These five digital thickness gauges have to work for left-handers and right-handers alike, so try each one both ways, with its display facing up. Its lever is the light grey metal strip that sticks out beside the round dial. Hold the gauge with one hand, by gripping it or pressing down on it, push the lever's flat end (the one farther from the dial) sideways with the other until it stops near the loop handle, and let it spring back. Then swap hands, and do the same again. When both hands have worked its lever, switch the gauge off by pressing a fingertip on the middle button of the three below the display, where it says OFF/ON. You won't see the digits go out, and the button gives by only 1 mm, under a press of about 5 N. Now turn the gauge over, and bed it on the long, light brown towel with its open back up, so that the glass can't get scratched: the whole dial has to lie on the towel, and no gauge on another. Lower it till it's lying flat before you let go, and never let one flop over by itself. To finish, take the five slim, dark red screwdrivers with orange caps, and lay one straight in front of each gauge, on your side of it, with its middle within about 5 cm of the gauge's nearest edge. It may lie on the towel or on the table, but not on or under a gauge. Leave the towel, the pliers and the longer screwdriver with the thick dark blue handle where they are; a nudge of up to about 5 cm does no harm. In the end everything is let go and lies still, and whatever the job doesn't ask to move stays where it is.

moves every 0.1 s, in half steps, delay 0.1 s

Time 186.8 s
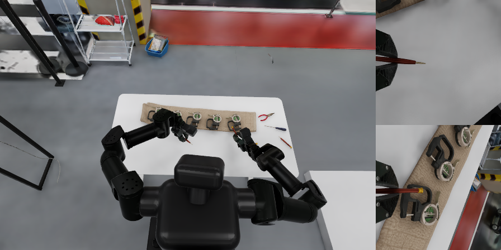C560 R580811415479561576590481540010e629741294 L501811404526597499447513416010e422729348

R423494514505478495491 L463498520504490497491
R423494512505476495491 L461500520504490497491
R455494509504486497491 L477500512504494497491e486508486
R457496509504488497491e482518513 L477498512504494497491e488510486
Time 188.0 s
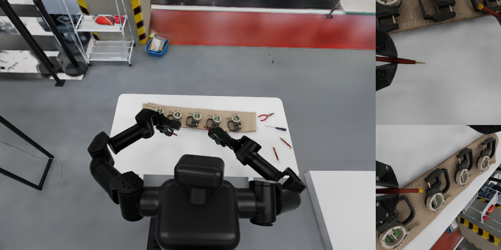C560 R538810420453558567561467572010e617749311 L480810415529595512467522408010e411728340

R423496512505478493491 L457500523504490499491
R425494511505478493491 L459498522506490499491
R425494511505478495491e461510534 L459500520506488497491
R425496513505478495491e458510533 L458500518504488497491
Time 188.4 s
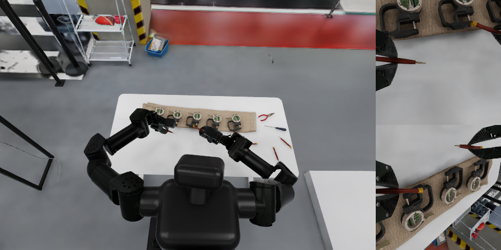C560 R523810422446558560547462579010e610751318 L471810420529594518474526407010e408728338

R423496512505478495491 L459500520504488497491
R425494511505478495491 L461498522504488497491
R427494513505478495491 L459500520504488497491
R425496513505478495491 L459498522506490497491
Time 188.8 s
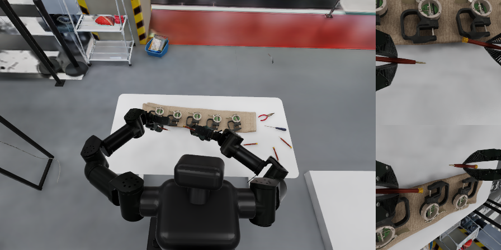C560 R508810424439559553533458585010e602752326 L463811424529593523483528406010e406727336

R425496511507478495491 L457500521504490497491
R455494509505488495491 L474500512502492500491e499508492
R457498509503488495491 L476500514504492499491e498510490
R441500509503482495491 L472502516504492497491
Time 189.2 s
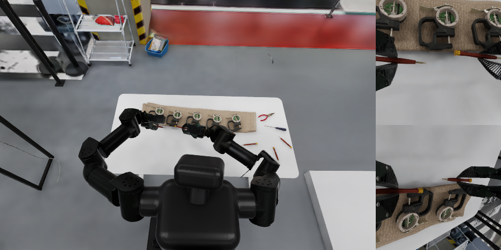C560 R496810425435559547520454587010e594751333 L456811427528592527489531406010e404727334

R427498509505478495491 L463502520504490497491
R455496509504486497491 L472500514502492498491
R473512508504490497491 L483516509502494498491
R477526508503488495491 L485526508504494497491
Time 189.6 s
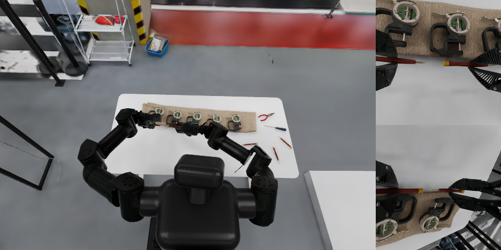C560 R485811426431560540509452587010e586749338 L451811431527591530495533406010e404728333

R474530502501488496491 L486530504502494500491
R484522504502494498491 L494526503
R496522503 L500524502
R500518502 L500522500
